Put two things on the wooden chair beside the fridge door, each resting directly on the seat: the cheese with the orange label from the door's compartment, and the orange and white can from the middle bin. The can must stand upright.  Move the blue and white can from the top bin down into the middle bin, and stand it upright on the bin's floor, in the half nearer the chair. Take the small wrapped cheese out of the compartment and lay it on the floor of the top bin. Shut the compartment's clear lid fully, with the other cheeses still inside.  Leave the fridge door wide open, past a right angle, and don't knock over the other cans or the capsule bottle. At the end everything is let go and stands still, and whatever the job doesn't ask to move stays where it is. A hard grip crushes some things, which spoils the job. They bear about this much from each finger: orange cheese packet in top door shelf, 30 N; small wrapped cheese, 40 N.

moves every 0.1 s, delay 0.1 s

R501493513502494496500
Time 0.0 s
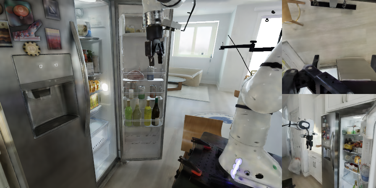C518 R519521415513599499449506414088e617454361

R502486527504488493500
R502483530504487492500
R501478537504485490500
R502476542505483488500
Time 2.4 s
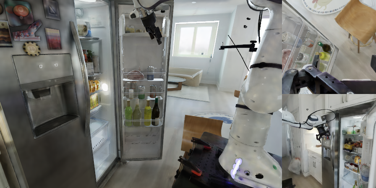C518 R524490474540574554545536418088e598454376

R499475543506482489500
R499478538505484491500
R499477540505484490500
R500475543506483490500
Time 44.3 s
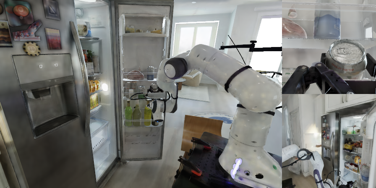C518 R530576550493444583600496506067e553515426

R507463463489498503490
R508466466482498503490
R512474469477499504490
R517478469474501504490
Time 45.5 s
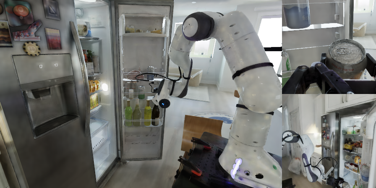C518 R548579531512501599599505488067e567477410

R535511490495511504490
R537514492495512504490
R527509495497509503490
R527512496498509503490
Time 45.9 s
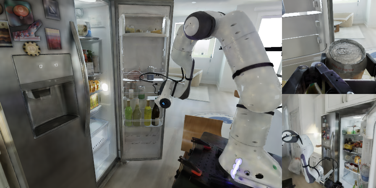C518 R559586528523509597597507476067e569477411

R529515497498510503490
R533521496497511503490
R526516498498509503490
R527516500498509503490
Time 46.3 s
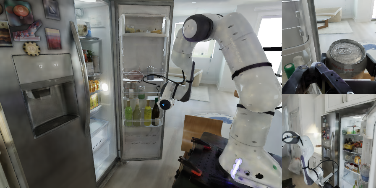C518 R567592526532513594594506467067e569478413

R528517501499510504490
R532521501498512505490
R525516502499509504490
R526518503499509504490
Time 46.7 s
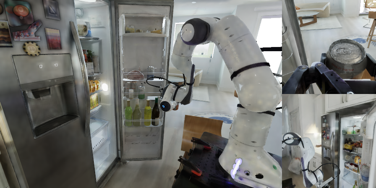C518 R576600525542517589590506457067e568481417

R528519502499510504490
R532523501499512505490
R525517502500510504490
R526519503500510504490
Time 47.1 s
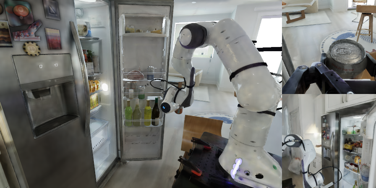C518 R586609523552522583584506446067e568485421

R528520502499511505490
R532524501499512505490
R526518503500510504490
R528519503499510503490
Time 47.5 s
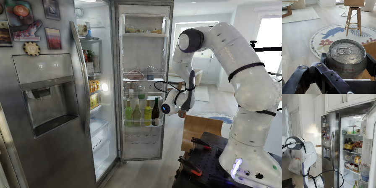C518 R595616522560527576577506437067e569490425

R529521502499511504490
R533524501498512504490
R527518503499509503490
R528520503498510502490
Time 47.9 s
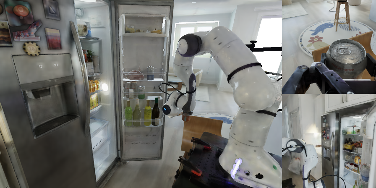C518 R604624520567531568570506429067e570494430

R530521502498510502490
R533525501497512502490
R526519503498509502490
R526522504498508502490
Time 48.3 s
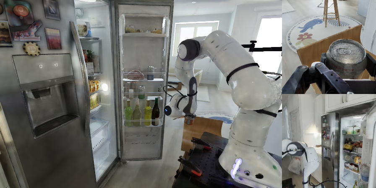C518 R613632519573535559561505421067e573500434

R526525505498508501490
R528527505498509501490e510525516
R528532507499508501490
R528536510499506501490
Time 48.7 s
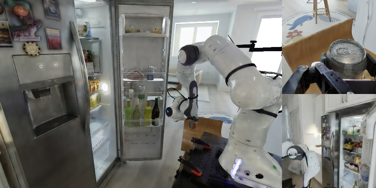C518 R619639518576538552555503417067e575505438

R526535511500505500490
R524537514500503500490
R521537515
R518535516
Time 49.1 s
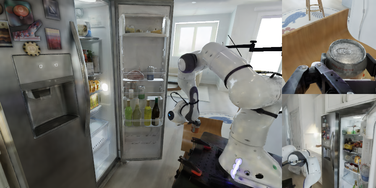C518 R627653519578540548551502414067e577517443

R513523514
R511519514
R509515513
R509514513
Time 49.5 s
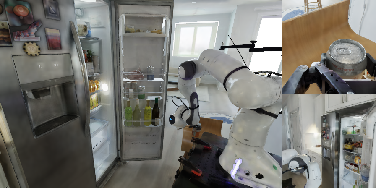C518 R629661521579540547551502414067e579525445

R509512511
R509510510
R508505509
R506504508
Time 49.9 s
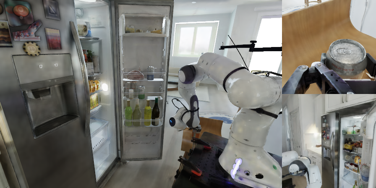C518 R631666522579540547551502414067e580530446

R505503507
R504504507
R504505506
R504507505
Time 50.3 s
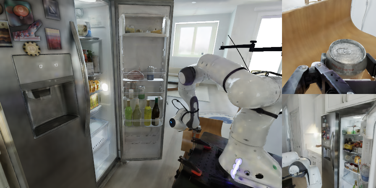C518 R631667523579539548551502414067e580532446

R504507504
R504507503
R504507503
R504507503
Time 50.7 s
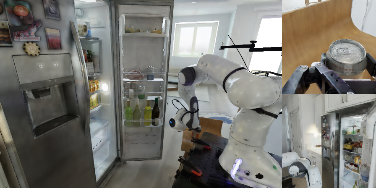C518 R631667524579539548551502414067e580532446

R504507503
R504507503
R504507503
R504507503
R504505503501500500521
R504503503501500500521
R504503503501500500521
R504502502501500500513
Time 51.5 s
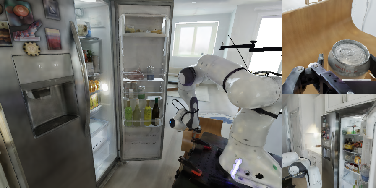C518 R631667524579539548551502414084e580533446

R504501502
R504500502
R504500502
R504500501
R504500501
R503501501
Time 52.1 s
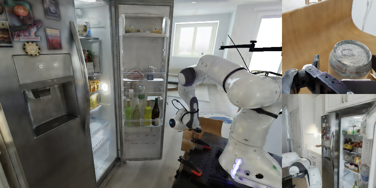C518 R632667524579539548551502414088e580533446

R502500501
hold
hold
hold
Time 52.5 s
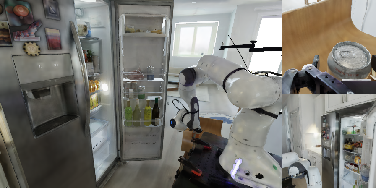C518 R632667524579539548551502414088e581533446

hold
hold
R491497495
R483495490
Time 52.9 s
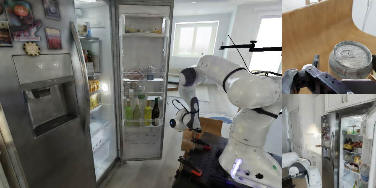C518 R632667524579539548551503414088e581533446

R472490483
R464484478
R459477473
R469477476
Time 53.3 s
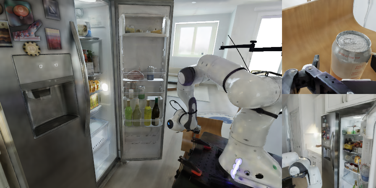C518 R623668521578539550553503415088e578531445

R466463479499497500500
R464451481498494500500
R459437484498491500500
R454427487498487500500
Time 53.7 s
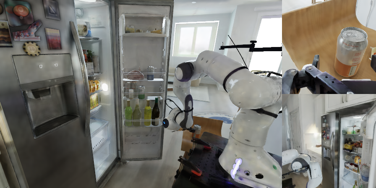C518 R613661519575539553556503417088e573525442

R453422488497485500500
R454421486496485500500
R456423485495485500500
R457424485495484500500
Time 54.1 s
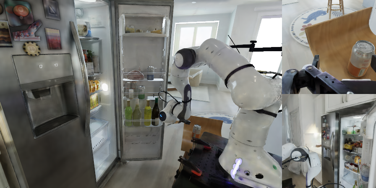C518 R596640520566539565569504428088e569505434

R456427485494484500500
R456428484494484500500
R456429484493484500500
R456430485493484500500
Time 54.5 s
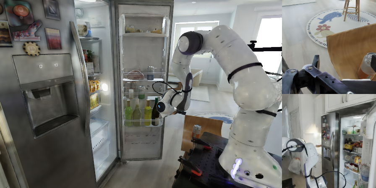C518 R581620520554540574580503440088e571488425

R456430486494484500500
R457431487494484500500
R458432490494484500500
R458433492494484500500
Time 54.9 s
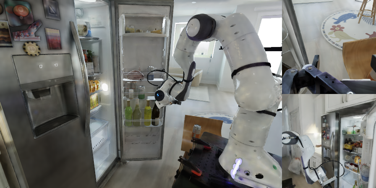C518 R567600521542542580588502452088e576475415

R459433495495485499500
R460434497495485499500
R461435500496486499500
R461436503496486499500
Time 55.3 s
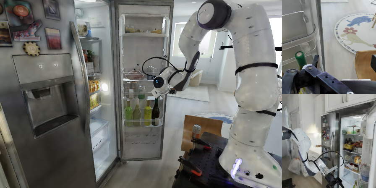C518 R554580524531542585594501465088e582467406

R461436508496487500500
R461436512496488500500
R461437515496489500500
R461438517496489500500
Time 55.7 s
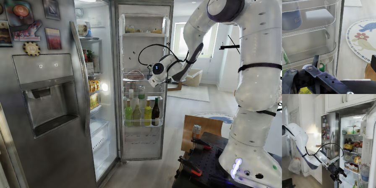C518 R542560529520542588597501477088e587462400

R460440518496489500500
R460440519496489500500
R460440521496489500500
R460440522496489500500
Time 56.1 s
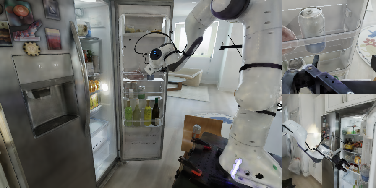C518 R531540536512543590599500487088e589461398

R471459515496491500500
R481479508497494500500
R489496502497496500500
R493505498496497500500
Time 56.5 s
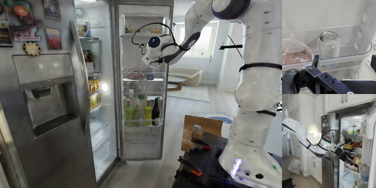C518 R525529540507542590600500492088e589461399

R493507498496497501500
R494506498496498501500
R495504499497498501500
R497502500
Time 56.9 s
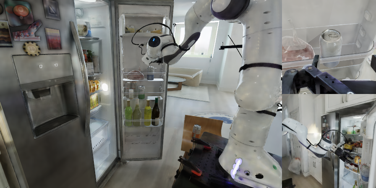C518 R524530540506545589600500494088e589461399

R498501500
hold
hold
hold
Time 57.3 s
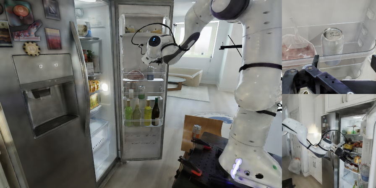C518 R524530539505546589600500494088e588461400

R498507513502500500500
R496515526503500499500
R495520535505500499500
R493524543506500500500
R492525547507500501500
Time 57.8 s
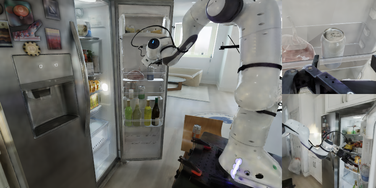C518 R523535546506544590600498494088e585465405

R491522546507500501500
R491514534506500501500
R492509531506500502500
R493504527505500502500
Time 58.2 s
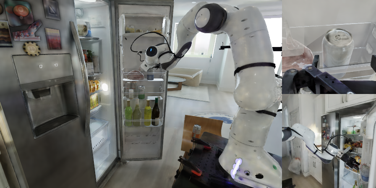C518 R522542557507541591600498494088e580471413

R495501526505499502500
R497500521504499502500
R498500519504499502500
R498500516503500501500
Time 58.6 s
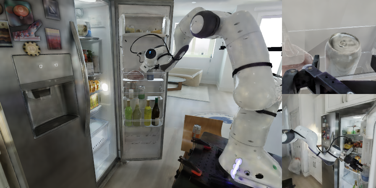C518 R522544563506540592600499494088e578475417

R498499515503500501500
R498500513
R498500513
R498500512
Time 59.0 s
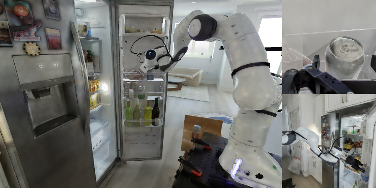C518 R522544566506539592600499494088e577478419

R498500512
R498499509
R498499506
R498498503
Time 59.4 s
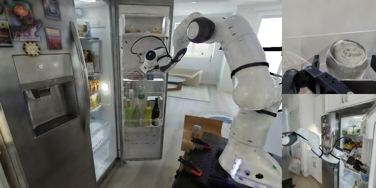C518 R522545569506538592600499494088e577479421

R498498501
R499498501
R499498501
hold
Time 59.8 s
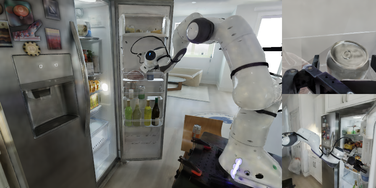C518 R521544569506538592600499494088e577480421

hold
hold
hold
R500500500500500500460
R500500500500500500460
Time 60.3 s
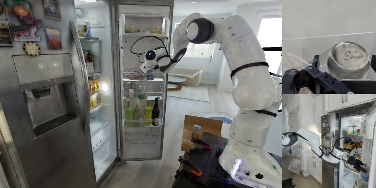C518 R521544569506538592600500494085e577480421

R500500500500500500463
R500500500500500500474
R500500499500500500482
R500500499500500500482
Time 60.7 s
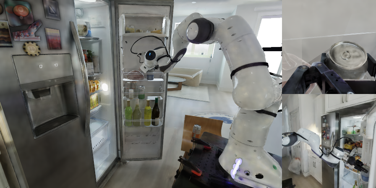C518 R521544569506538592600500494066e577480421

R500500499500500500482
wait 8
R499485505
R499469511
R499445511503500501490
R500423511505499500490
R502416500507499500490
R505417489508498500490
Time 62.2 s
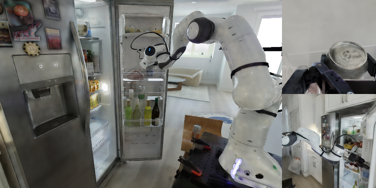C518 R520530572505534594600501494066e578478420

R508441471508497500490
R510464458508496499490
R513483446507495499490
R513491453505497500490
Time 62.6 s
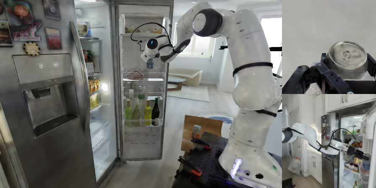C518 R520518566501526597600501499066e582471414

R515492451505497500490
R516490449506498500490
R517489445508497500490
R516486453507499501490
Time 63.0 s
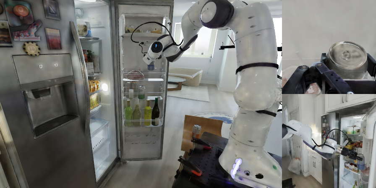C518 R522520554495523597600500505066e586465406

R516491454510499501490
R517497455512499501490
R515500457513499501490
R513510462515499502490
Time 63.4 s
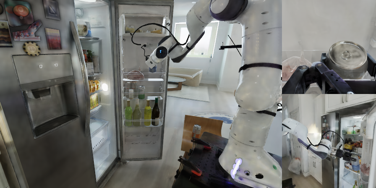C518 R525524543493517598600499508066e589461399

R511515468517500502490
R509520473518500502490
R507524478518500502490
R505526482519499503490
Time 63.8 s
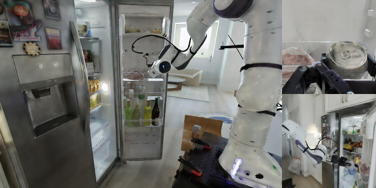C518 R529535535492504600600499508066e588461398

R503528486519499503490
R500519491516499502490
R499520493516499502490
R498520495517499502490
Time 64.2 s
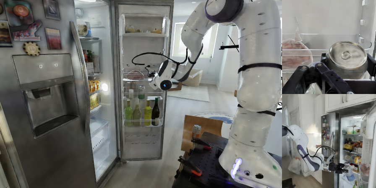C518 R531546532492493599600499508066e583464402

R499523495518499502490
R498528503518499502490
R496529511519499502490
R494522516517499502490
